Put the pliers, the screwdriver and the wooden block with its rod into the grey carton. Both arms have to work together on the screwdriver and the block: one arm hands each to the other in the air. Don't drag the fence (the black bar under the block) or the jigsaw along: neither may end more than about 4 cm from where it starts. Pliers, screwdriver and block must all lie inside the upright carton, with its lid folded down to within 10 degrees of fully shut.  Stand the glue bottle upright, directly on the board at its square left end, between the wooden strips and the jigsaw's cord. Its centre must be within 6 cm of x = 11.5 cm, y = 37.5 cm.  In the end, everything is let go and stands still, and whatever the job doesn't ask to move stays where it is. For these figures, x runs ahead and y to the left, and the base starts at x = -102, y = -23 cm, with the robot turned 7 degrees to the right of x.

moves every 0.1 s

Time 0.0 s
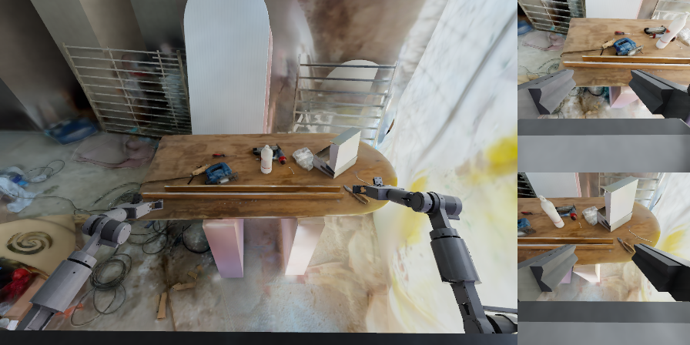C545 R614686410502568574600498499075e617638271 L382698402501567574600499500075e379640262 E500547

B505499497
R502499501 L496502498 B510498496
R502499500 L495502498 B515497496
L497502498 B518496496
R502499501 L497502498 B519496496
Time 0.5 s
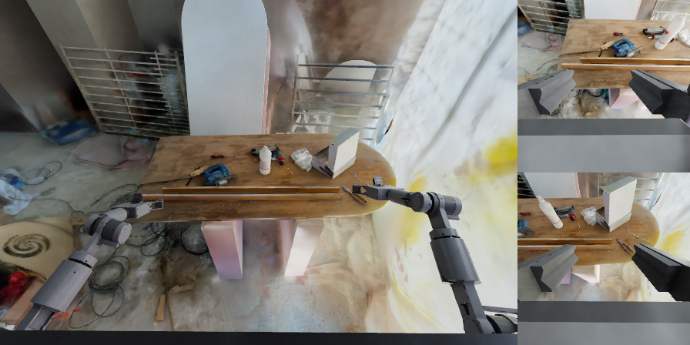C546 R618689409502568574600498499075e621641269 L386701401501567574600499500075e383643260 E500547

R502499501 L497501499 B519495496
L498501499 B519495496
B520495495
B520495495
B520495495
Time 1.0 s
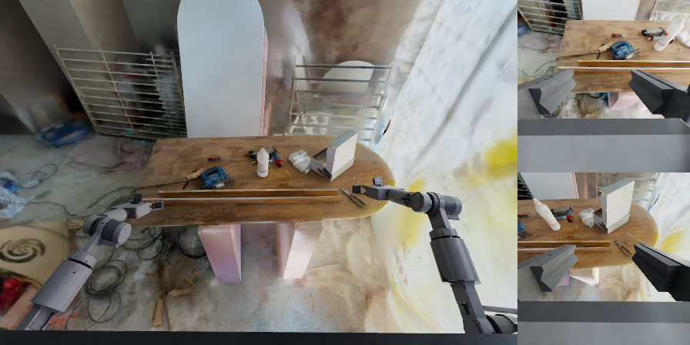C545 R617688411502568574600498499075e620641272 L385701403501567574600499500075e382643262 E500547

B520495495
B519496496
B519496496
B519496496
B519495495
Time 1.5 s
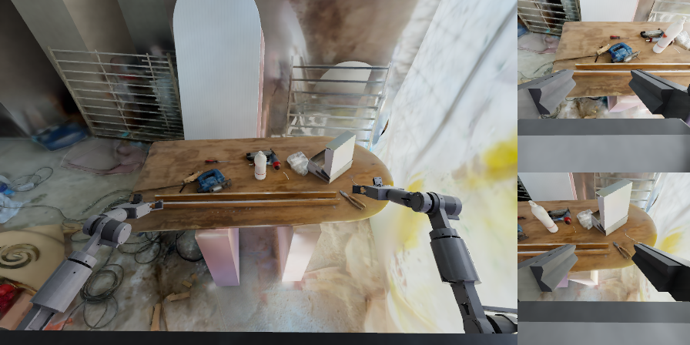C546 R613687413501568574600498500075e617640274 L381700402500567574600499501075e379642261 E500547

B520495495
B520495496
B520495495
B520495496
B519495496
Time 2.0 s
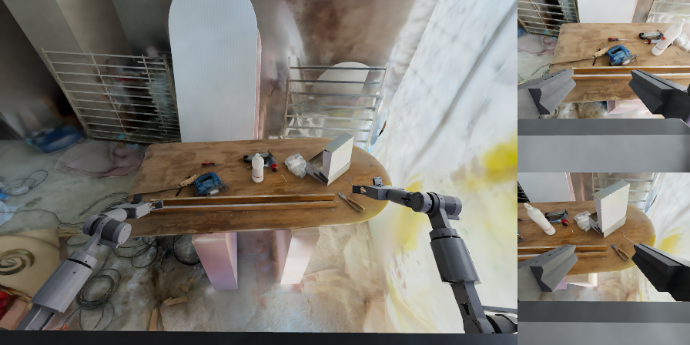C547 R611696408502568574600498499075e613648269 L379708401501567574600499499075e375650260 E500547

B519495495
B519495495
B520496495
B520496496
B520496496
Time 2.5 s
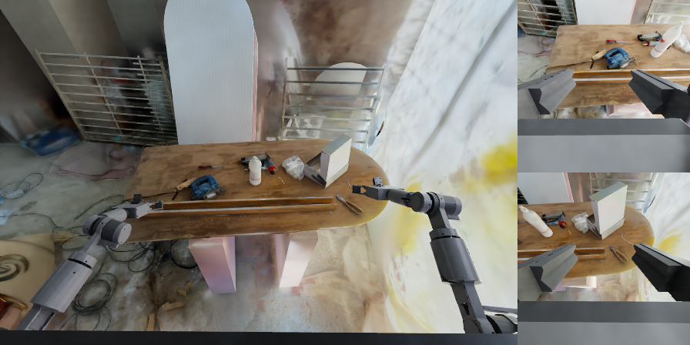C546 R611688403502568574600498498075e613640264 L379700396501567574600499499075e375642255 E500547

B520495496
B520495495
B520495495
B520495495
B519495496
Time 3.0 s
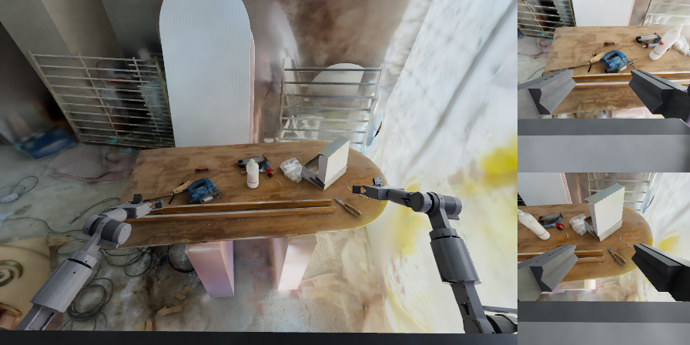C545 R616689409501568574600498500075e620641270 L385701399500567574600499501075e383643258 E500547

B519495496
B519495496
B519496495
B520496495
B520496495
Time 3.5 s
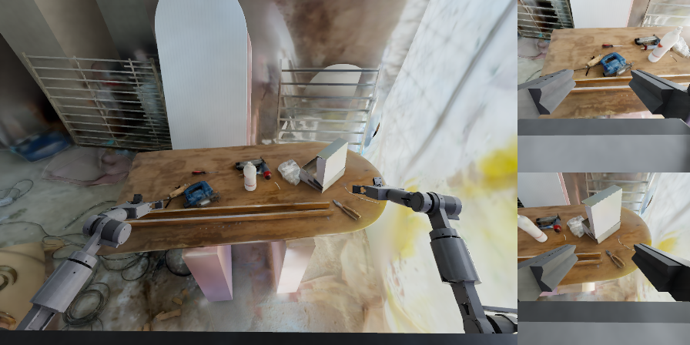C546 R616687413502568574600498499075e620640274 L384700404501567574600499500075e382642263 E500547

B520495496
B520495496
B520495496
B520495495
B519495495
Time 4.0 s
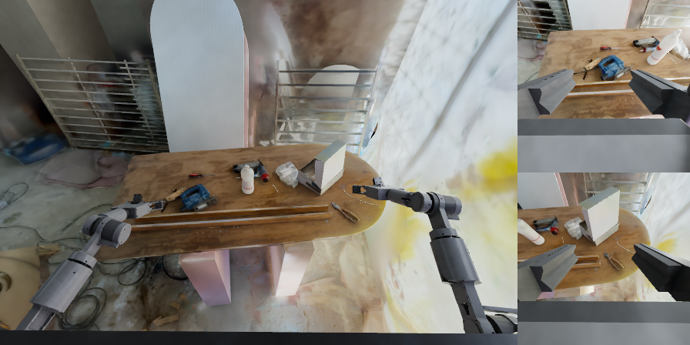C546 R615689409501568574600498500075e619641270 L383701399500567574600499501075e381643258 E500547

B519495495
B519496496
B520496496
B520496496
B520495496
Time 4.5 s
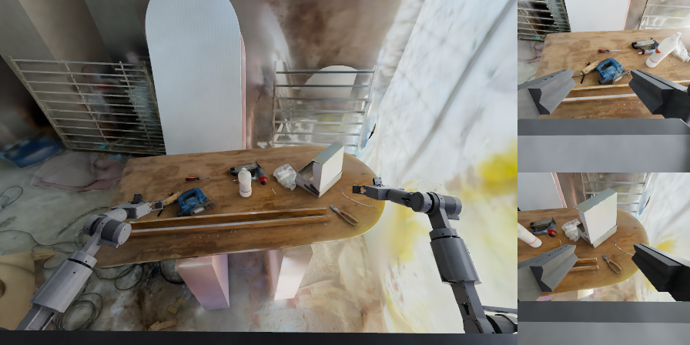C546 R617690409501568574600498499075e621643270 L386703400500567574600499500075e383645259 E500547

B520495495
B520495495
B520495495
B519495495
B519495495
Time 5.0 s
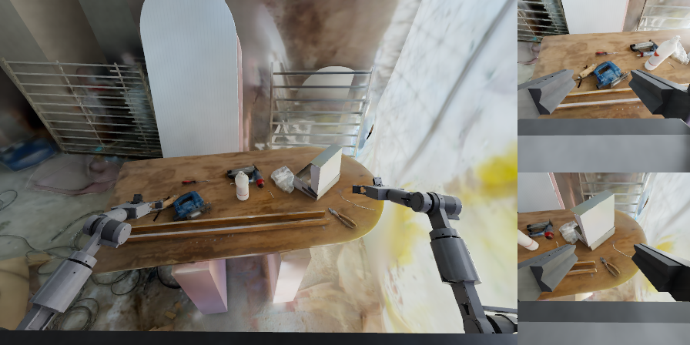C546 R615687409502568574600498499075e617639269 L383699401501567574600499500075e379641260 E500547

B519496496
B519496496
B520496496
B520495496
B520495496
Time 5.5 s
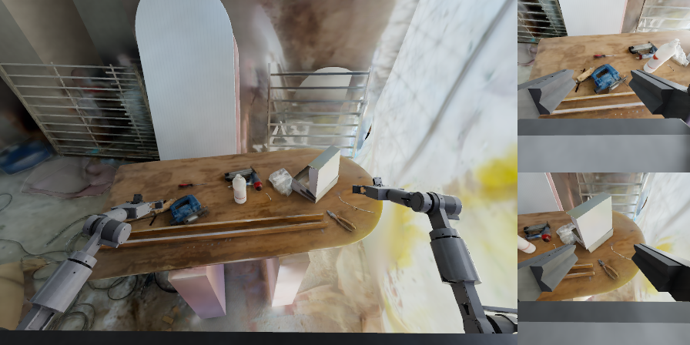C546 R615690409502568574600498499075e617642270 L383702402501567574600499500075e379644261 E500547

B520495495
B520495495
B520495495
B520495495
B519496496
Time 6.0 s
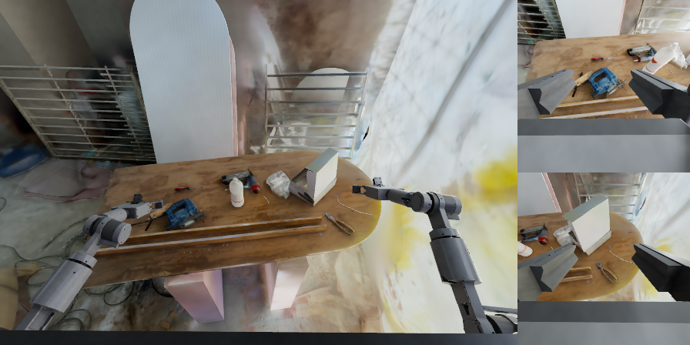C546 R613689410501568574600498500075e617641271 L381702400500567574600499501075e379643259 E500547

B519496496
B519496496
B520495495
B520495495
B520495496
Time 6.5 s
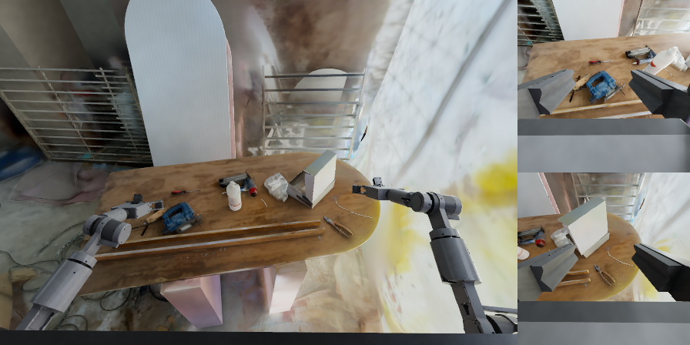C546 R616688411501568574600498500075e620641272 L384701401500567574600499501075e382643260 E500547

B520495496
B520495495
B520496495
B520496496
B519496496
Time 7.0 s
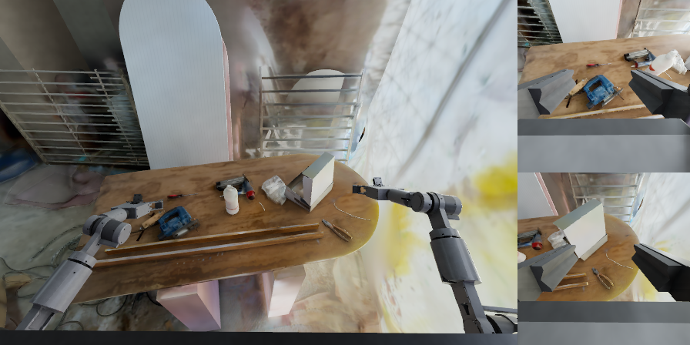C546 R612688412502568574600498499075e615640272 L380700403501567574600499500075e377642263 E500547

B519495496
B519495495
B520495495
B520495495
B520496495
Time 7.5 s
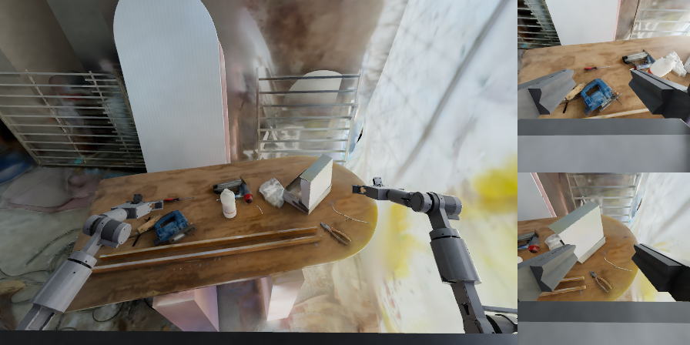C546 R615689408502568574600498499075e618641269 L383701399501567574600499500075e380643258 E500547

B520496496
B520496496
B520495496
B520495496
B519495495
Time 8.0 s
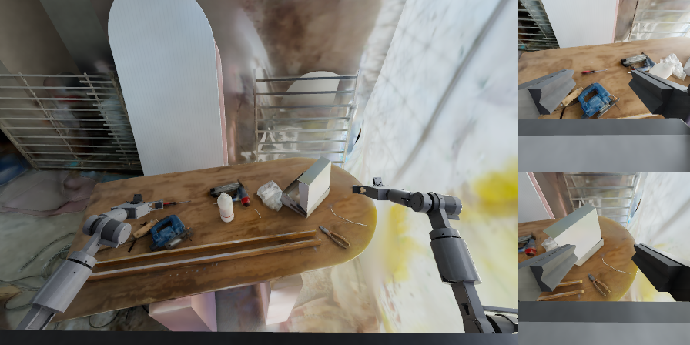C546 R615690410501568574600498500075e619643270 L383703399500567574600499501075e381645258 E500547

B519495495
B519495495
B520496495
B520496495
B520496496
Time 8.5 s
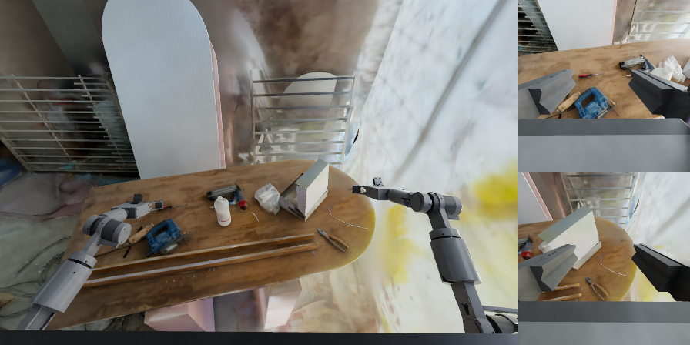C545 R615686412502568574600498499075e618638273 L383698403501567574600499500075e380640262 E500547

B520495496
B520495496
B520495496
B520495495
B520496495
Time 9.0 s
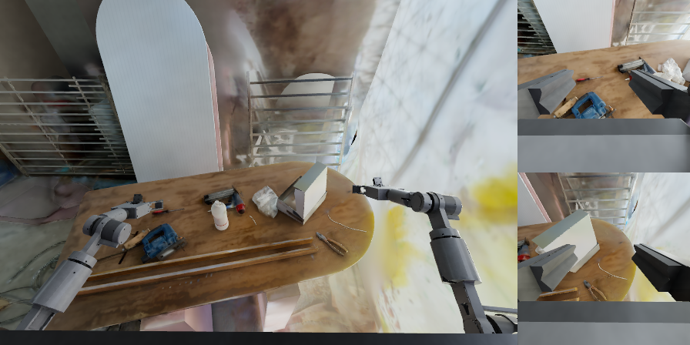C545 R618685412502568574600498498075e620638273 L386698405501567574600499499075e382640264 E500547

B520496495
B519496496
B519495496
B519495495
B520495495
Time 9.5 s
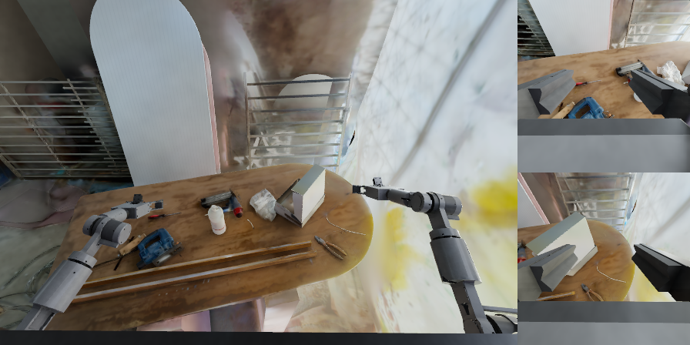C546 R616688412502568574600498499075e619641272 L384701403501567574600499500075e381643262 E500547

B520496495
B520496496
B520496496
B520495496
B520495496
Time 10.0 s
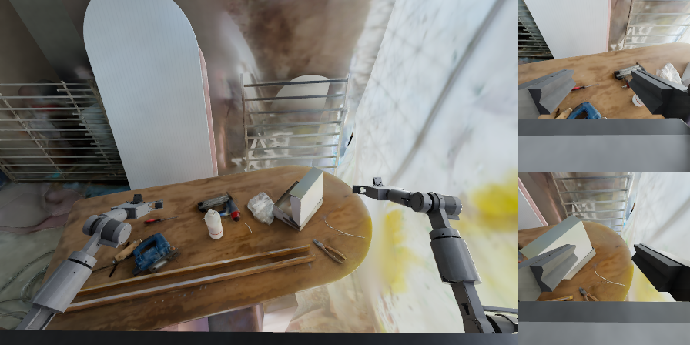C546 R615693412501568574600498501075e620645273 L383705400500567574600499502075e382647259 E500547

B520495495
B520495495
B515497497
B510498498
B505498499
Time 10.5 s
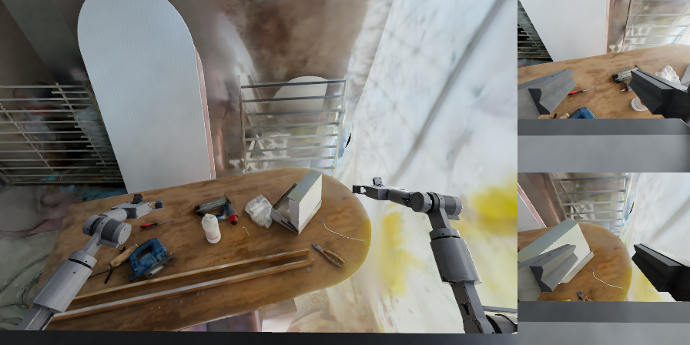C546 R618688405501568574600498499075e622640266 L386701395500567574600499500075e384642254 E500547

hold
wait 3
L498500502e500500500
L493499507503499502500e500500501
L489499513506498504500e501500500
L489499517508498505500e501500501
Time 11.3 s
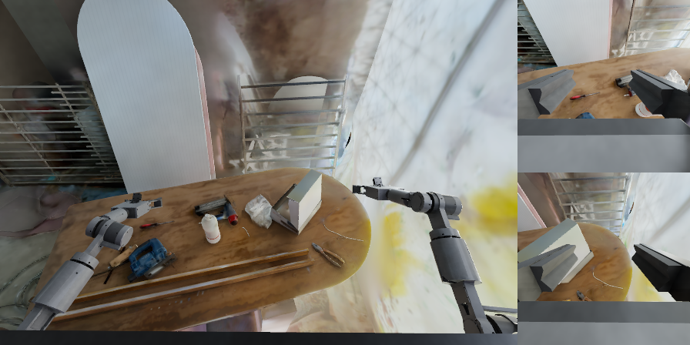C546 R618688405501568574600498499075e622640266 L383700399497563578600502503075e384642255 E500547

L492498519510500506500e501500501
L501499519511504506500e501500501
L515502517511508505500e501500502
L529508512510511504500e502500502
L543515504507515502500e502500503
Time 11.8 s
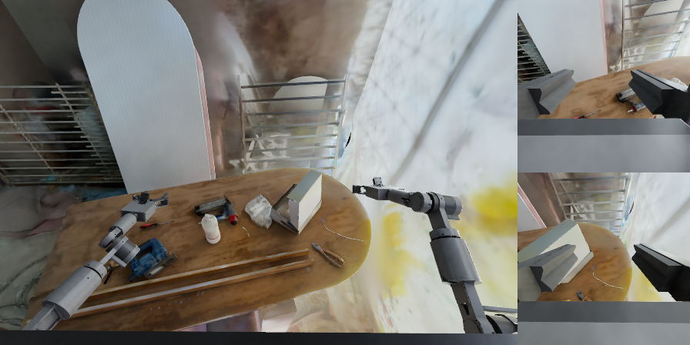C546 R618688405501568574600498499075e622640266 L391702407503546589599510491075e385642256 E500547

L556522494504519501500e502500503
L562529484501520498500e502500502
L564534474497520497500e500500503
L558535467495518496500e501500502
L550533466495517498500e502500502
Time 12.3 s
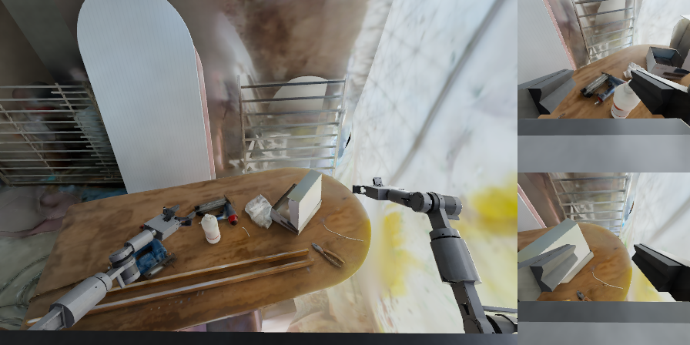C546 R618688405501568574600498499075e622640266 L423719395536547580590504457075e386643257 E500547

L537525471495512497500e501500502
L521514482497507498500e500500501
L508505493499503499500e500500500
L501501499
hold
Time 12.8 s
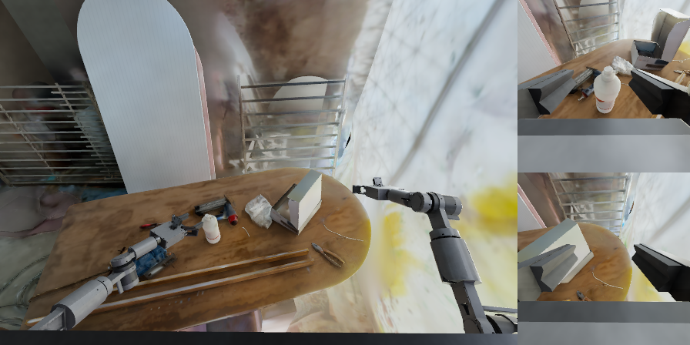C546 R618688405501568574600498499075e622640266 L431724388545549575586500449075e386643258 E500547

hold
hold
L503504503503500499500
L506508506505500497500
L508506506504499495500
L507505508505499496500
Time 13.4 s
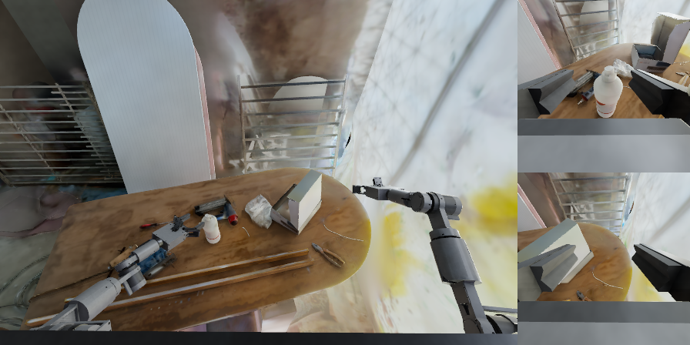C546 R618688405501568574600498499075e622640266 L432727390546543578586501448075e393642263 E500547

L508507509506499496500
L509506509506499495500
L508505510506499495500
L506505511505499496500
L505502513504499496500e484493548
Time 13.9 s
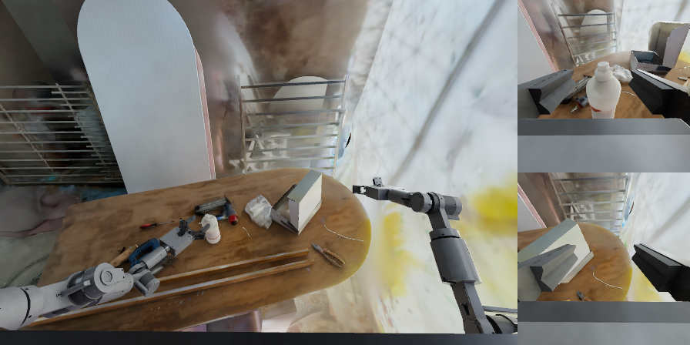C546 R618688405501568573600498500075e622641266 L437732393548532581586501449075e393639283 E500547

L504499514504499496500e495509519
L503504511504500498500
L505507506
R500498499 L505505506502500499500
R500495499 L504504506
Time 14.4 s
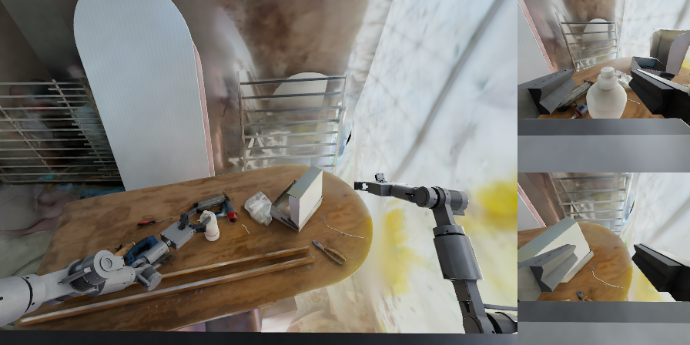C546 R615683408501568573600499500075e619642270 L435728401549526583586500449075e389638291 E500547

R500494500 L503505504502500499500
R500494500 L503503504
R500495500 L503503505
R500494500 L502501505
R500496500 L502502504
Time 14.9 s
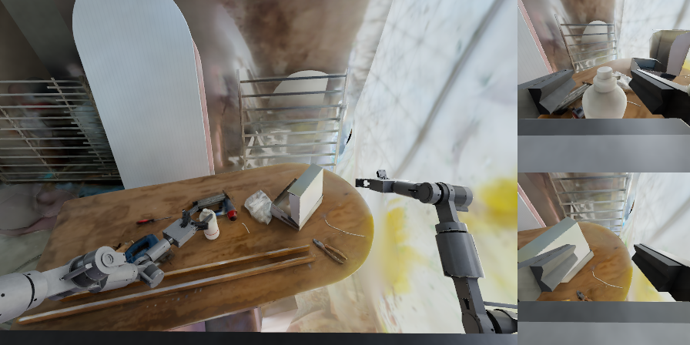C546 R616680408502568573600499499075e619642272 L439726404550525583586500448075e390638295 E500547

R500496500 L502501504
R500497500 L501501504
L501502503
L502501502
L502501502
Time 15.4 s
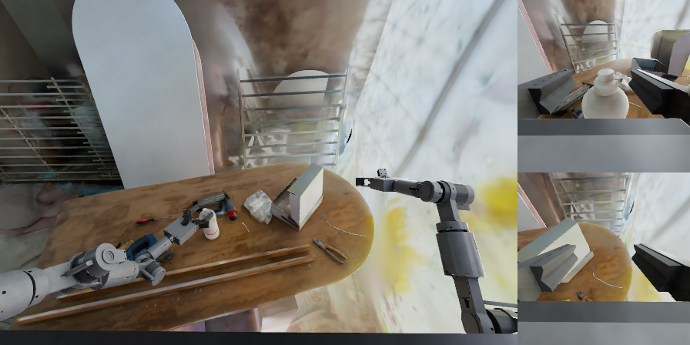C546 R616678408502568573600499499075e619642272 L439725406550525583586500449075e390637297 E500547

L502501503
L501502503
L501501503
L502501502
L502502502
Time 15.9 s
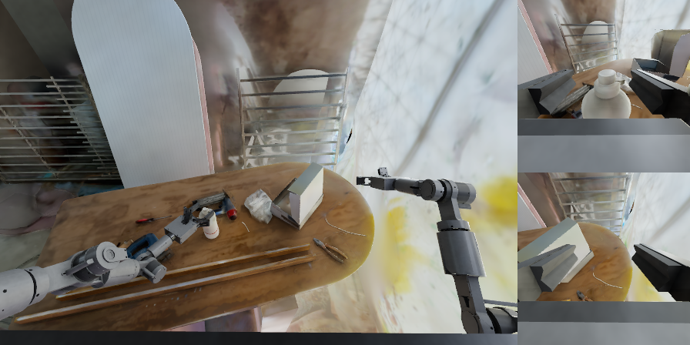C546 R616677408502568573600499499075e619642273 L440724407549524583586500449075e391637297 E500547

L502501503
L501501503
hold
hold
hold
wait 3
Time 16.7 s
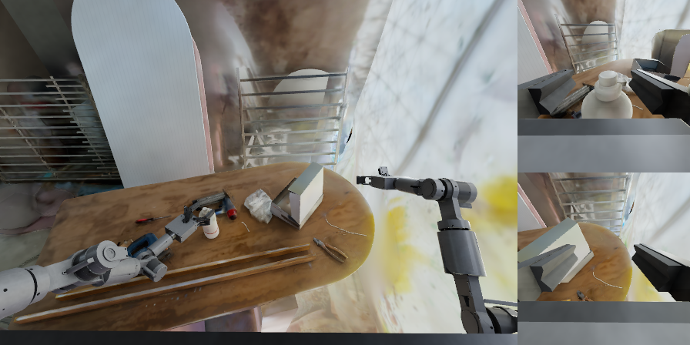C546 R620675409501568573600499500075e624641273 L444723407549524584586500450075e396635297 E500547

L500500500500500500460
L500500500500500500460
L500501500500500500460
L500501500500500500460
L500500500500500500466
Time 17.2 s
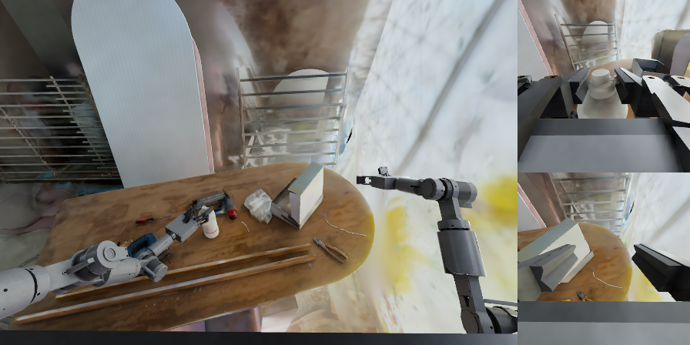C546 R620675409501568573600499500075e624641273 L444723407549524584586500449035e396635296 E500547

L500500500500500500466
L500500500500500500466
L500486500
L500472500
R500498499 L500457499
Re500505501 L501447500e528536398
